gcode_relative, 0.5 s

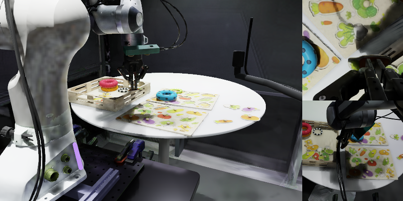R 533 59 86, -2 -2 -100, -72 69 0, 12. Camera -346 -408 371, 86 38 -33, 40 -92 0

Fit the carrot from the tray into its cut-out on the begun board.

G91 G1 X-2.8 Y-57.8 Z-0.5 A-0.2 B0.1 C-2.5 S0.4
